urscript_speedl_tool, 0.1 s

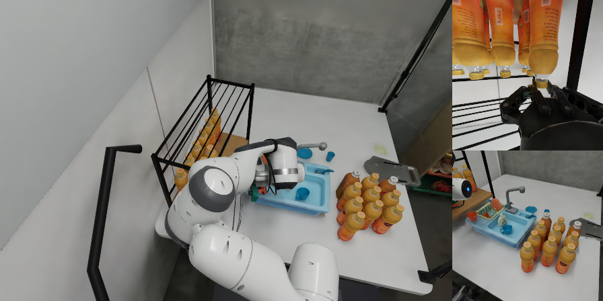R -56 827 572, -99 13 2, -2 0 -100, 31. Camera 1152, 0 76 65, 100 0 0

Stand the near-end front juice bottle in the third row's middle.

speedl(in_tool([0.001, 0.015, -0.107, 0.11, 0.02, -0.03]), a=5)
rq_move(255)
